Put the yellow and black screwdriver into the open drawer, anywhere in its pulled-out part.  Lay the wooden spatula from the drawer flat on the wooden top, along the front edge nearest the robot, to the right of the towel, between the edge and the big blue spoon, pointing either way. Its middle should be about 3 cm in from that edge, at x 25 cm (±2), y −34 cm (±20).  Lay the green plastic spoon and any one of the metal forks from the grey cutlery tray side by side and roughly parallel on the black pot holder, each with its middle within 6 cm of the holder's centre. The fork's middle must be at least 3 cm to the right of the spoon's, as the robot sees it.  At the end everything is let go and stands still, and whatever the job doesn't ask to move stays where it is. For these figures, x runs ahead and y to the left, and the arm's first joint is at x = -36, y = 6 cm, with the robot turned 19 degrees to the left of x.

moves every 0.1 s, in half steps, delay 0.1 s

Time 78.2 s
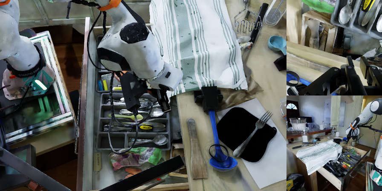C563 R524690335530594485479521596019e419563381

R396538549516516493500
R398544547516516493500
R400550547516516493500
R422538542512510495500
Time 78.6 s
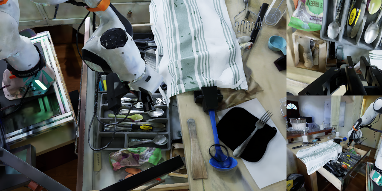C563 R511696339530595489488515598019e414561380

R430544539510508496500
R436552539510508496500
R434566537510510494500
R443562529506508498500e541514516
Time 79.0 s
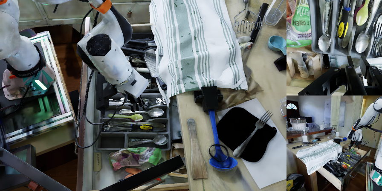C563 R503702343532594494494509599019e415561382

R445578519504508500500e563524511
R460566508502506500500
R470574501502506500500
R476578497502506500500
